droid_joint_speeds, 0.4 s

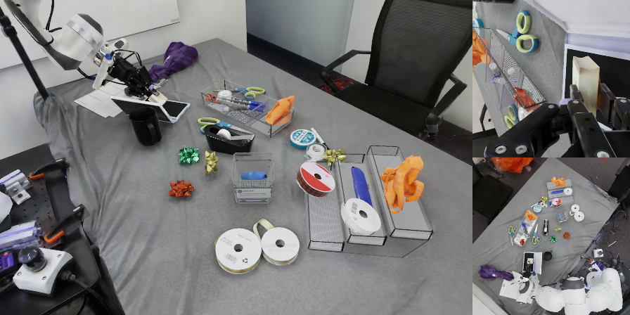R joints 41 42 0 -107 -63 120 49, 549 248 67, 44 -64 -63, -40 48 -78, 22. Camera 274 -721 606, 39 63 -67, 82 -57 -5

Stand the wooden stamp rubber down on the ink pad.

[-0.01, 0.06, 0.00, 0.02, -0.03, 0.03, 0.04, 1.00]
